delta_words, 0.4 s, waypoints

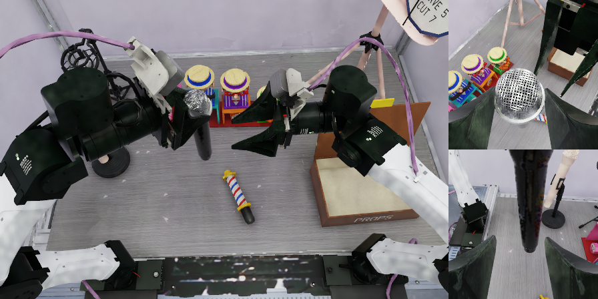R 5 564 352, -100 1 -5, -5 -7 100, 52. L -67 481 354, 78 20 59, 59 8 -80, 49. Camera 957, -3 87 49, 100 4 0

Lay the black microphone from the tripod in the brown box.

R right 0 open 1 L right 14 down 10 near 6 tipnear 1 cw 3 tipleft 1 close 42
